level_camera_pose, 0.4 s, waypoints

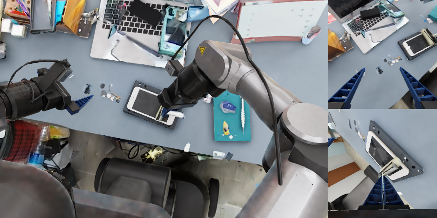R -100 805 81, -58 73 -37, 74 66 14, 2. L -358 765 169, 43 81 39, 67 0 -74, 100. Camera 863, -13 98 12, 99 13 0
R475701270442573463574566514002 L410691292543581539567500426100

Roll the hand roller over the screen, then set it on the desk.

R479703269444575463576564515000 L410691292543581539567500426101
